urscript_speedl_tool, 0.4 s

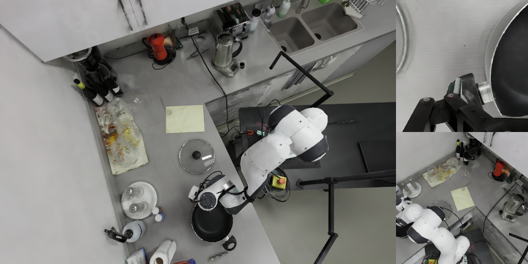R 41 1173 -20, 1 100 1, 33 1 -94, 76. Camera 1322, 0 95 31, 100 0 0

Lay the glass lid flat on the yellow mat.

speedl(in_tool([0.018, -0.120, 0.005, 0.00, 0.00, 0.02]), a=5)
rq_move(35)
